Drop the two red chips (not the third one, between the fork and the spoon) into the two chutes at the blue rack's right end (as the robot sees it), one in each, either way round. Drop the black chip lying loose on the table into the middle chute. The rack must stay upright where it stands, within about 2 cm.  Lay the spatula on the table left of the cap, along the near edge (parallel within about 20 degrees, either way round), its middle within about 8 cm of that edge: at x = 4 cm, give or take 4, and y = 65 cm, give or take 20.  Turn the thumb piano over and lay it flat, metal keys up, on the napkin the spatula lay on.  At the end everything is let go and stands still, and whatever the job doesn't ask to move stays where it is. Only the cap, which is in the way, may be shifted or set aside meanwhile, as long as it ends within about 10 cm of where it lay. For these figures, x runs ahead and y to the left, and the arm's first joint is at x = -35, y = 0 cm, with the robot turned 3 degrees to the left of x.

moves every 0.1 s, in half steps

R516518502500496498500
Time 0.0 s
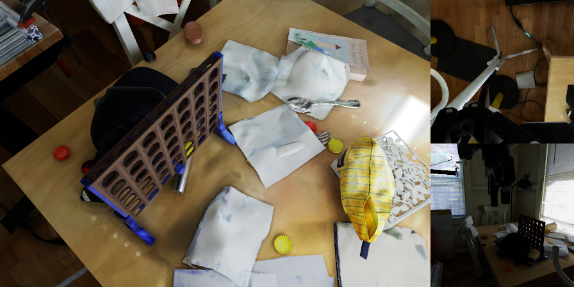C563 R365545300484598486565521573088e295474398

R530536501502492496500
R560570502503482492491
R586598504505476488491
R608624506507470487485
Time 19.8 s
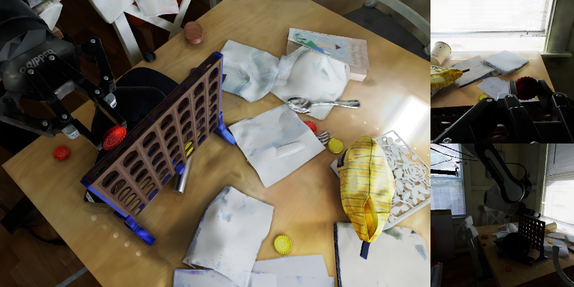C563 R470568287572531438434500424030e350468356

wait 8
R498504502
R499508506
R499512506
R497514506
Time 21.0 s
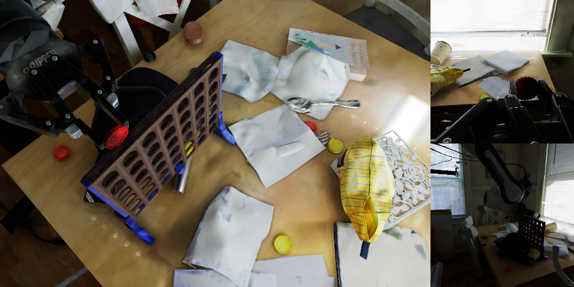C563 R471569287572531438435500424030e351468357

R498514504
R498514504
R498514504
R498514504
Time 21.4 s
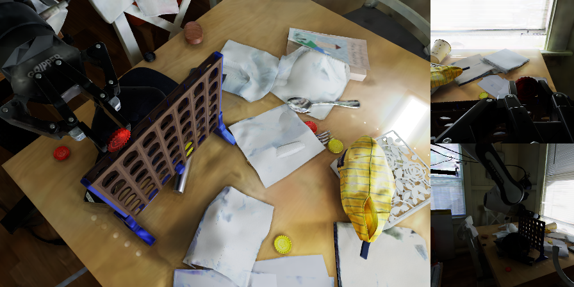C563 R471570287572531438434500424030e352469357

R498514504
R498514504
R498510504
R498508504
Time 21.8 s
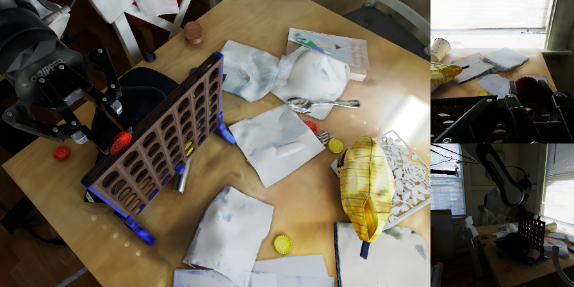C563 R471572287572532438434500425030e353469356

R498504504
R498504504
R498504504
R498504504
R498504504
R498502504
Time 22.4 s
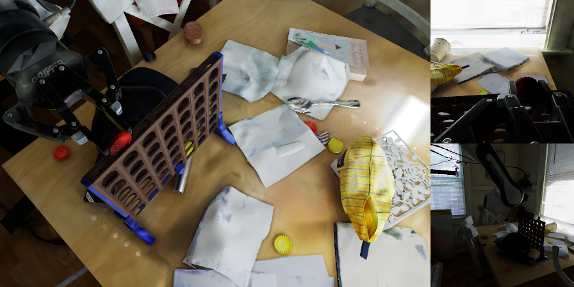C563 R471572287572531438434500425030e353469356

hold
hold
hold
hold
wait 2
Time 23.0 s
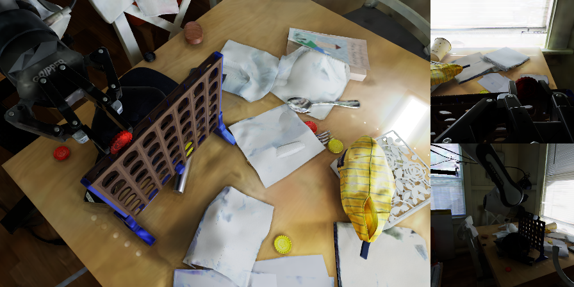C563 R471573288572531438435500424030e353469357

R498498500502500500514
R498498500502500500513
R498498500502500500513
R498498500502500502508
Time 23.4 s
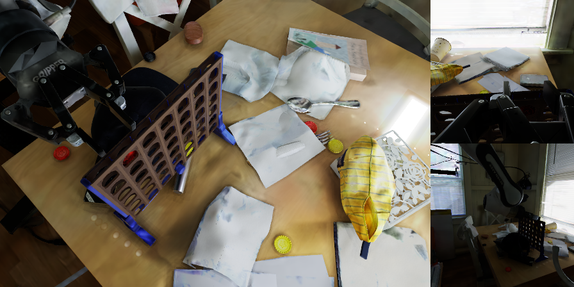C563 R471573288572531438434500425043e353469357

hold
hold
hold
hold
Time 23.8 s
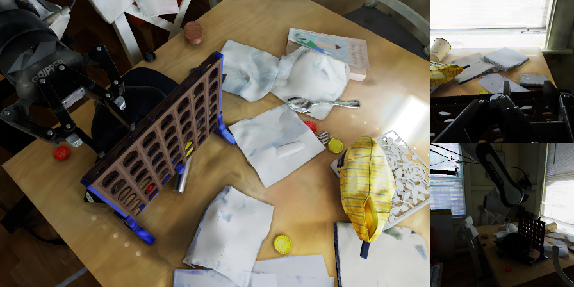C563 R470572288572531438434501425043e353469356

hold
hold
hold
R489484507502502502500
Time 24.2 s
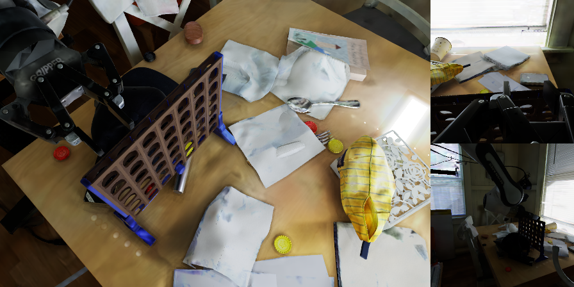C563 R470572288572533438435501424043e352469357

R479470514506506505500
R451492525519522514500
R424522537530538523500
R410554541539546528500
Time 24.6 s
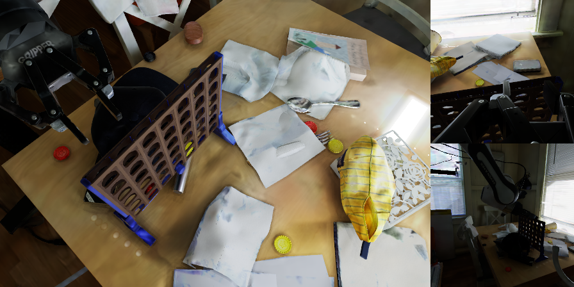C563 R465572291561544435426504433043e347467357

R405574543543546532500
R406586539547544533500
R408592535549544535500
R409594531551542533500
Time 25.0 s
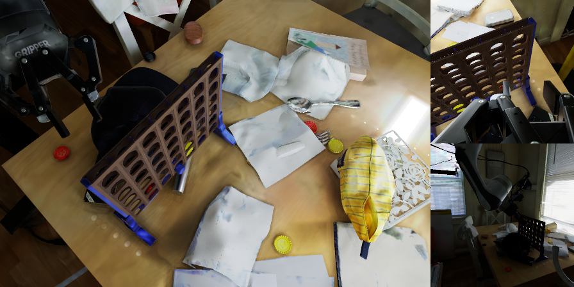C563 R453583298537569437411506454043e345466357

R407596529553542533500
R407600529557540532500
R405604529559538530500
R405606529562536528505
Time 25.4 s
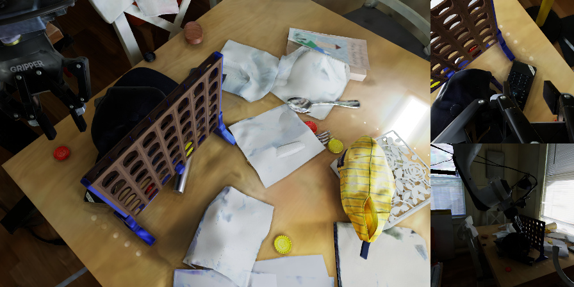C563 R441595302515589456403505476044e345467357

R404610533564534526505
R404612537566532523500
R400612540566532521500
R397612546569532515500
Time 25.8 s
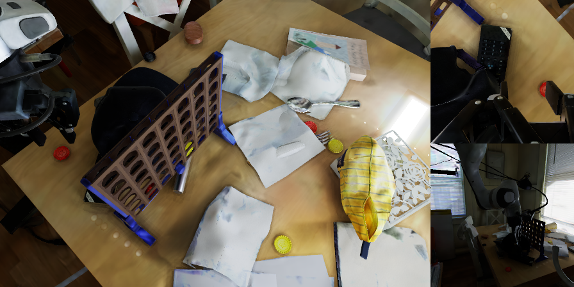C563 R430609306504599486400504495048e349468354

R394610552573532511500
R411608550564526506500
R427606547552520505500
R454590542536512505500
